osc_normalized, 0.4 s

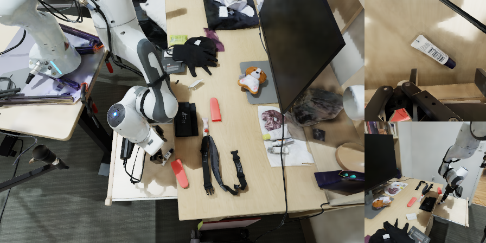R 510 -298 -5, 34 8 -94, -18 98 2, 76. Camera 638 -613 919, -8 44 -89, 98 18 0

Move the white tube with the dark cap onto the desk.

[-0.004, -0.002, -0.003, -0.002, -0.004, -0.001, -0.75]
